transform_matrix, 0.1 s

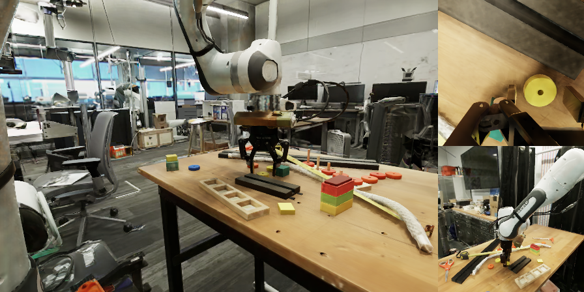R 582 104 14, 0 0 -100, -49 87 0, 54. Camera 64 -313 227, 64 74 -20, 76 -65 -3
matrix: -0.873 -0.487 -0.004 0.582 -0.487 0.873 0.000 0.104 0.003 0.002 -1.000 0.014; gripper: 0.054

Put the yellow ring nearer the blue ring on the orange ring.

matrix: -0.873 -0.488 0.003 0.580 -0.488 0.873 -0.001 0.103 -0.002 -0.002 -1.000 0.012
